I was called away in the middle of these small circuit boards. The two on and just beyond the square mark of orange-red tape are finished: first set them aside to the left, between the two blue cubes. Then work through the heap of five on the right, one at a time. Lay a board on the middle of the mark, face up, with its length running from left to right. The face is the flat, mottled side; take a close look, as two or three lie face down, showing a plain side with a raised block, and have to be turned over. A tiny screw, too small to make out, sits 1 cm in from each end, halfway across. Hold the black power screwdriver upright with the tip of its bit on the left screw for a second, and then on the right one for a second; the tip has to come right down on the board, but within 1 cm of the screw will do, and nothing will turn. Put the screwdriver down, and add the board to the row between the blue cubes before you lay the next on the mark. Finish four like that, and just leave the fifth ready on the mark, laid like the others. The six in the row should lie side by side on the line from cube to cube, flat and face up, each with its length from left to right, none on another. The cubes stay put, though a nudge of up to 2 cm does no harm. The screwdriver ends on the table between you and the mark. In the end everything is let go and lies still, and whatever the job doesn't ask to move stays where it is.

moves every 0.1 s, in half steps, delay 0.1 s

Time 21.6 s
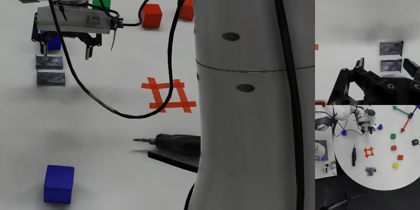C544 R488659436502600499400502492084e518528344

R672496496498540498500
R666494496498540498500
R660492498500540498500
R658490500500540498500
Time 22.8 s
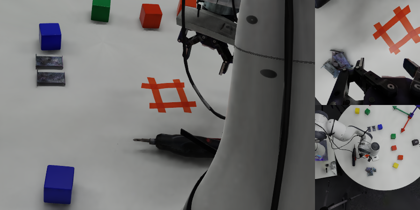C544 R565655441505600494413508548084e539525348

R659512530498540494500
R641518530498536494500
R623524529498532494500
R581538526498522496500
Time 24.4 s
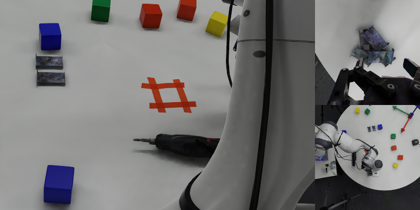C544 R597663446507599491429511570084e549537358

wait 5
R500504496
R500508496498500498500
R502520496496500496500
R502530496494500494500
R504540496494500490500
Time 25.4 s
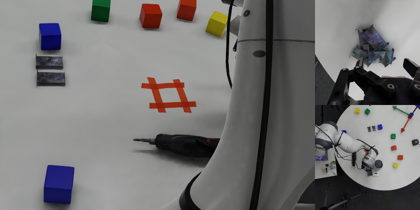C544 R597664445507599491430511570084e548538359

R508544498492500488500
R508536500494498488500
R510526502494498490500
R510514502496498490500
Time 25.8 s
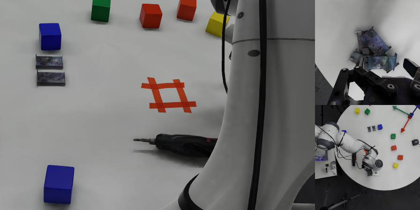C544 R596670445509599489430514570084e548541361

R510504502496498492500
R510498502498498492500
R510496500498496494500
R510496498498496494500
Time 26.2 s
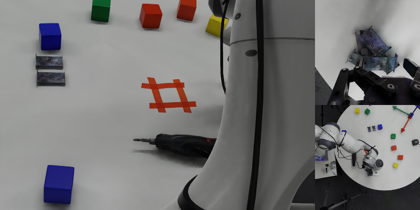C544 R597671445509599488431515570084e548542362

R510498498498496494500
R508498498498498494460
R506500498498498496460
R502500498498500496460
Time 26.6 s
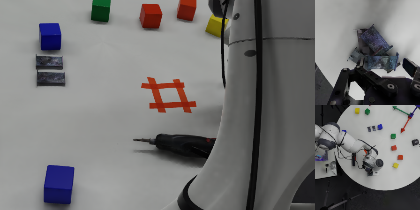C544 R597671445511599488430517569078e547543362

R502502498498500498460
R500502500500500500460
R500502500500500500460
R500502500500500500460
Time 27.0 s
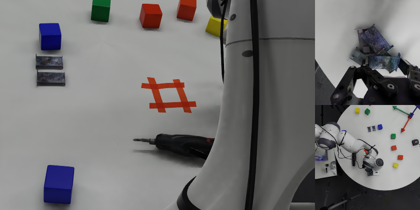C544 R598670445513598487430518569064e546543362

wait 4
R500494500
R500488500
R500470500
R500450500
R486440496500494502490
R468434487500488504490
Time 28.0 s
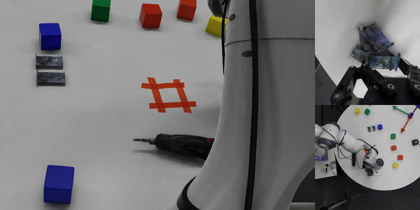C544 R599669446514598488430518569064e546542361

R427446474504468508490
R391460457506450512490
R353476442510430516490
R328486431514418518490
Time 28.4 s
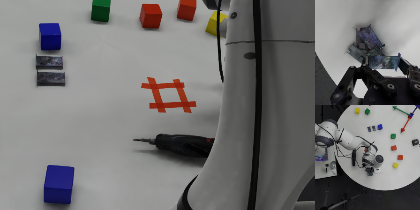C544 R591664447515599493420516558064e544537358

R318486425514410518490
R316484421516406518490
R330482422516410516490
R344482426516414516490
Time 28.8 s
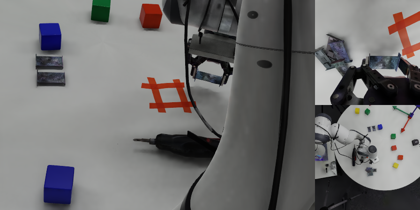C544 R561667441507600505401506513064e540528350

R386488437512434512490
R423496450510452510490
R463504463506472508490
R485510474504484506490
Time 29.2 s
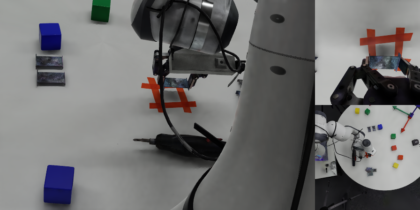C544 R546669435501599510401502488064e540524347

R494506482504490504490
R496506488504494504490
R494502490504494504490
R492498492502496504490
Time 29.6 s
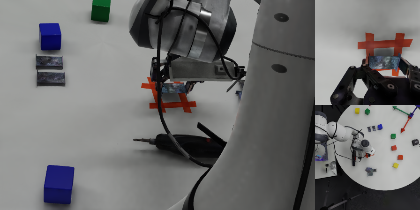C544 R546671434500599511401502484064e540525347

R492494492502496504490
R492490494502496504490
R492490494502496504490
R494490494502496504490
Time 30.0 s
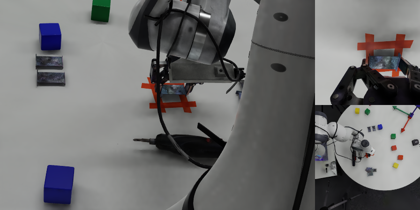C544 R546672434500599511401502483064e541525348

R494490494
R498490492
R498490492
R498490492
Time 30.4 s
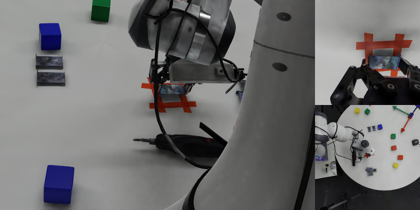C544 R545672434498599511402500482064e541525348

R498490494
R500494496
hold
hold
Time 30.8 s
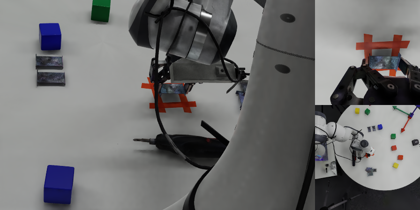C544 R545670433498599512402500482064e541524347

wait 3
R500504502
R500506502
R500510504
R502516506
R502520506
R502526508
R502526510
R500524512
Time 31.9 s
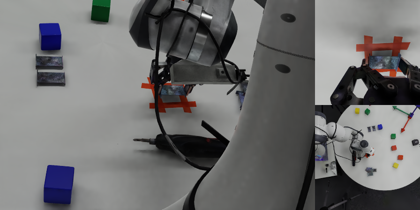C544 R545672432498599511402500482064e542524347

R500518512
R500514514
R500512514502500500521
R500512514502500500521
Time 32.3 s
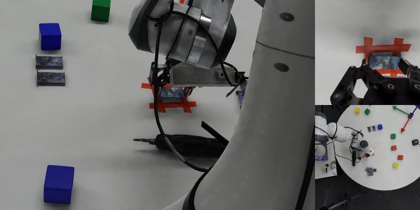C544 R545672432498599511402500482064e542525347

R500512514502500500521
R500510512500500500515
R500506508500500500507
R500502506
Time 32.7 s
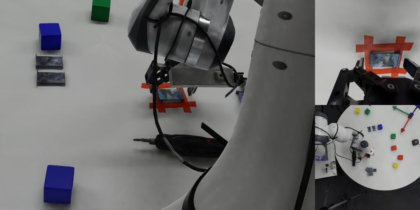C544 R545674433498599512402500482085e542526349

hold
hold
hold
R500498496
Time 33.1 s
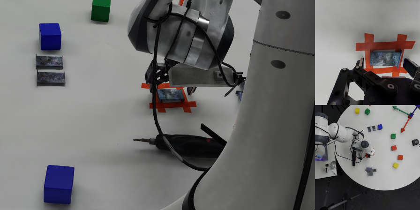C544 R545674434498599512402500482085e542526349

R500498496
R500498496
R500484496
R500470496
R500434494498502502500
R500400490496504502500
R505396472490520508500
R509406454484538512500
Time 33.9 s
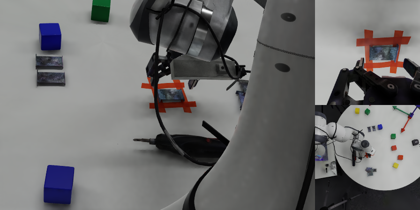C544 R545666435496599511401498484085e542523345

R512436426471562519500
R512464406463578525500
R515480396459590529500
R517486394457594531500
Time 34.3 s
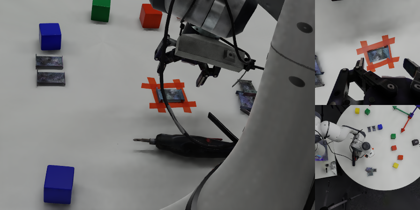C544 R546659428487599501402487513085e544518339

R517486394455598531500
R517484394455598533500
R515482394455598533500
R513480396453598533500
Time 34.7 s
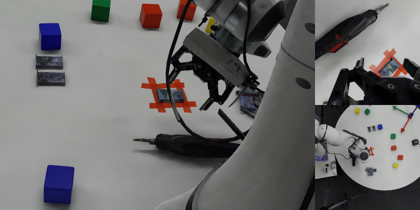C544 R549659415467594491423479560085e548516337

R511478394453600533500
R509478396451600533500
R507480402455590529500
R504482410459582527500
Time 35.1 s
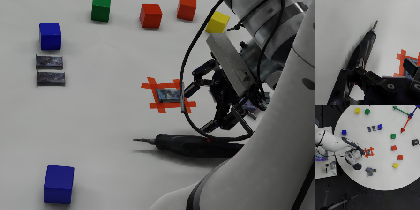C544 R552658402446584492465486593085e553515334

R500494432469560519500
R495506448478542513500
R491510466484524508500
R491512476488514504500
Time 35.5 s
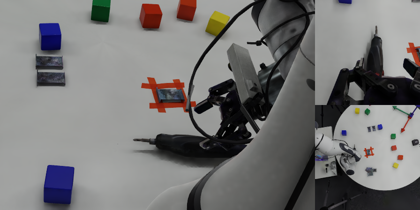C544 R553659394436577500495496600085e556514332

R492510482490508502500
R496508484490506500500
R496506484490506500500
R496504486492506500500
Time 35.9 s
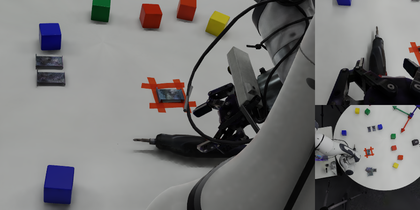C544 R553660393436576500496496600085e556514332

R496504486492506500500
R496504486492506500500
R498504488492504500500
R498502490
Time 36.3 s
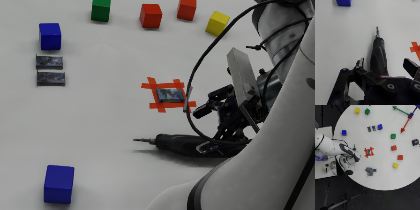C544 R552660392435576500498499600085e556514332

R500500494
R500500496
hold
hold
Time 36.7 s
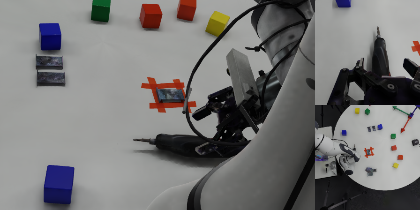C544 R552660392435576499499500600085e556514332

hold
hold
hold
hold
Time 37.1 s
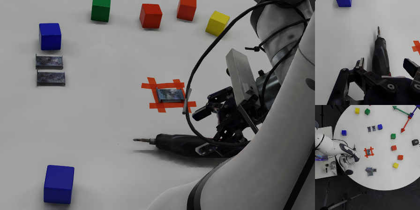C544 R552660391436577499499500600085e556514332

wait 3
R500504502
R500508502
R500524502
R500538504502500502500
R502552506
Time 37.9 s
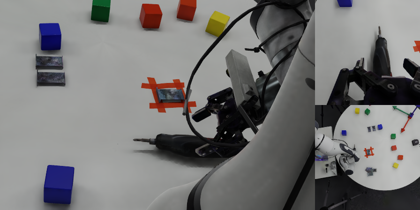C544 R552662390435576498498502600085e556515334

R502560514504498502500
R504554518
R503546520
R503532522506500500460
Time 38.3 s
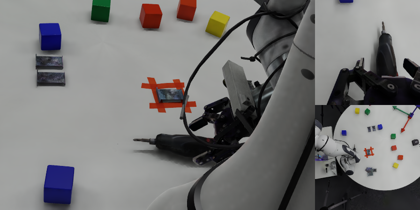C544 R552667389435576496498503600085e556517338

R501522522506500500460
R501514520508500500460
R501510520508502500460
R502510518508502500460
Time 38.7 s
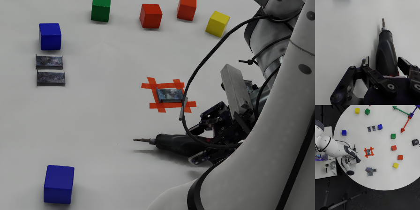C544 R552669390435576496497503600060e557519340

R502510516508502500460
R502510512506500500460
R502508508504500500460
R504508508504500500460
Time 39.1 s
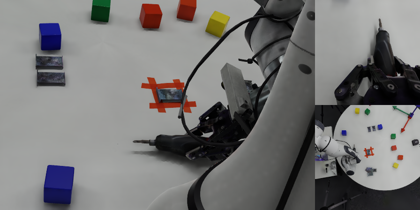C544 R552669391434575497497502600043e557519340

R504508508502500500460
R504508508
R504508508
R504508508
R504508508
R504492506
R502478504
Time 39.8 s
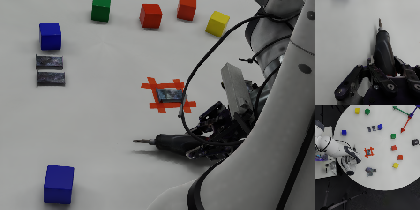C544 R552669391434575498497501600043e557519340

R502438502502502498490
R502398500502500496490
R498378508502500482490
R490368516503500470490
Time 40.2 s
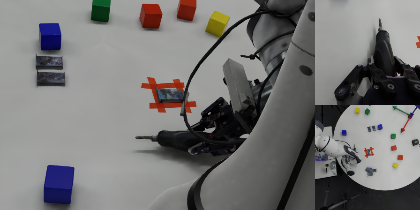C544 R553666394436576498497500600043e556518338

R475380527505498452490
R463400533506498440490
R459414537508498430490
R459424541510498428490
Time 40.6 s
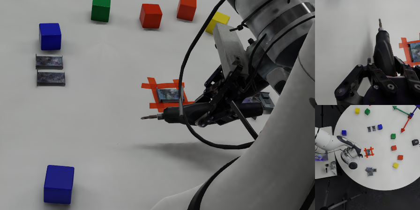C544 R553653402456590498494499600043e551510326

R463430543510498426490
R471432545512498428490
R477432549514498428490
R478430557514498428490
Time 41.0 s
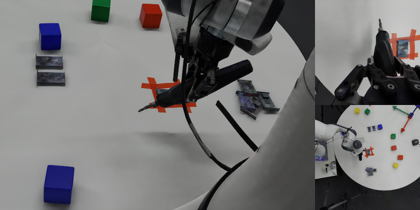C544 R548646410495600499489500599043e545507320

R480428566516498428490
R482428570514498426490
R484430574512498424490
R486434580512498422490
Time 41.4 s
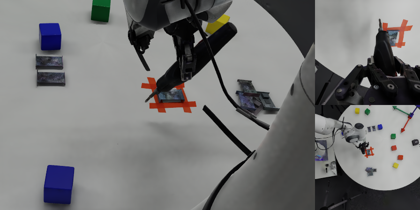C544 R545638418532595506485499599043e540508320

R486440580512498426490
R488444580512498430490
R492460564511500446490
R499474550511500460490
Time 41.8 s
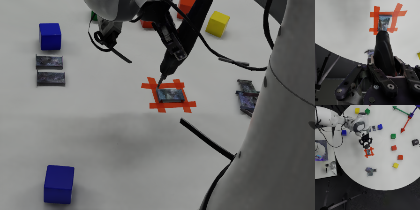C544 R541632428564576510482502598043e532512329

R505482534509500476490
R509484522506500484490
R512476514506500488490
R510468510506500490490
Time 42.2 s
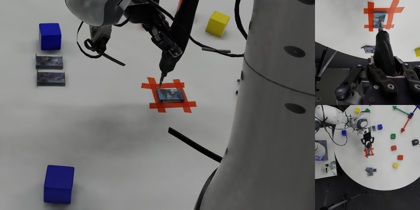C544 R540635432569571511482502598043e528516334

R510462508506500492490
R508462506506500492490
R508462506506500492490
R510462504506500492490
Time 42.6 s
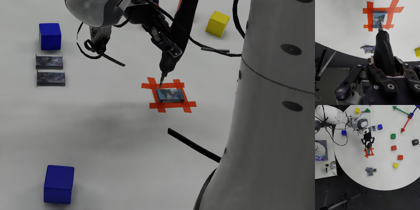C544 R541635432570571511482502598043e527517335

R506468502506500494490
R502474498
R502482496
R502490494
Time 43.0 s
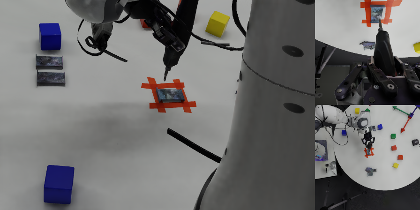C544 R541631433572568513482500598043e527516334

R502498494
R502502492
R502506492
R502504494
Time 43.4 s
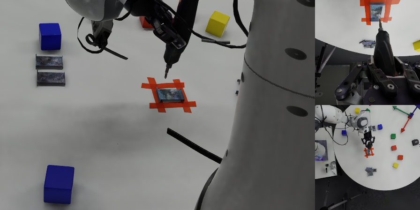C544 R542631433572568513482500598043e528516333

hold
hold
hold
hold
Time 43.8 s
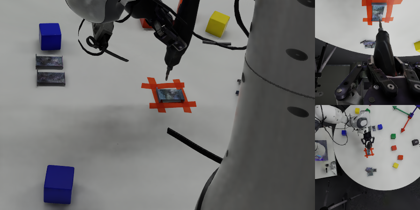C544 R542631432572568513482500598043e528516333

hold
R498502502
R498504502
R498504502
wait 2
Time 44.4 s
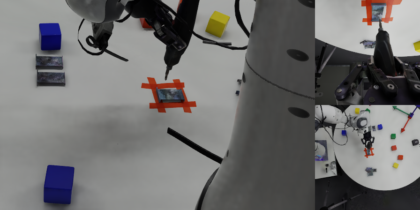C544 R542631432572568513482500598043e528515333

hold
R500504500
R500508500
R500520498502500498490
R502530496
R502540494504500496490
R500546496504502496490
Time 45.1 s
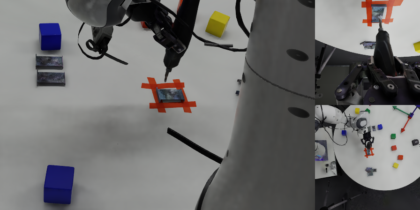C544 R542633432572568514482499598043e528516333

R500542498504502496490
R500534502
R500522504
R500514506
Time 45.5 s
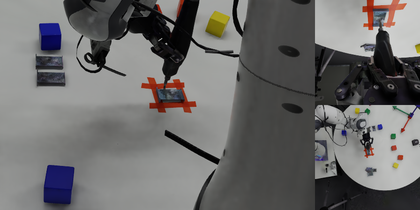C544 R542638430573567515482497598043e526517334

R500508506
R500506506
R500506506
R498506506
R498506506
R498506506
R500508508
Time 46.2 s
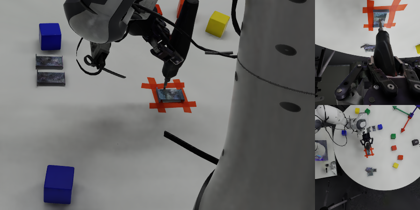C544 R542639430573567515482497598043e526517335

R500508508
R500514508
R498520506
R498520506
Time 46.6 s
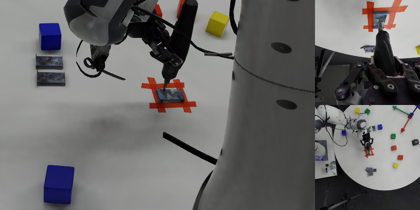C544 R542641430573566515482497598043e526518336

R498516506
R500510506
R500506506
R500506504
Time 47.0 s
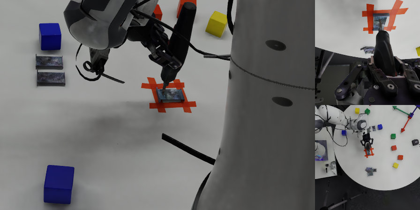C544 R542642431573566515482497598043e525519337

R500506504
R500506504
R500506504
R500506504
R500506504
R498506502
R498506500
R498506500
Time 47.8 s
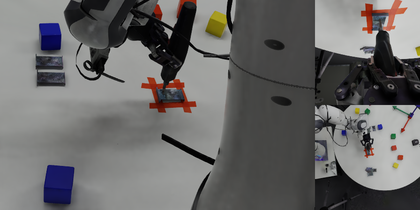C544 R542642431573566515482497598043e525519337

R498506500
R498506500
R498506500
R498506500
R498506498
R498506498
R498504498
R498504498
R500504498
R498504498
R498504498
R498504498
R500504498
R498504498
R500504498
R500504498
R500504498
R500496498
R500490498
R500468498
R500446498
R500434498
R502424494
R518430490
R530442487
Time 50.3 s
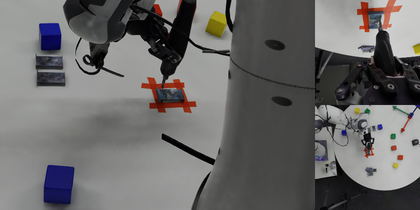C544 R541639434573566517482495598043e525519337

R550454489
R566466490
R562470490
R552472491
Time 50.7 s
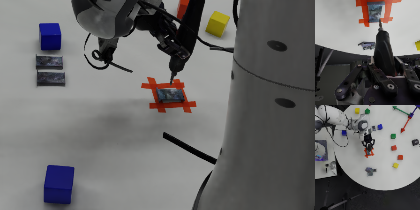C544 R547637435574566515484496599043e526518336

R534472489
R518472486498494500490
R510470486498494500490
R508470484498494500490
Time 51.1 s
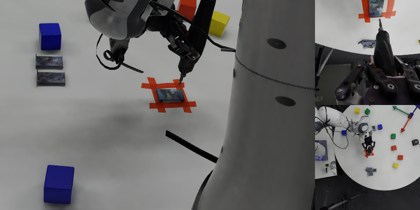C544 R551638435574565515484496599043e528518337

R508470484
R506470484
R506470486
R504470488
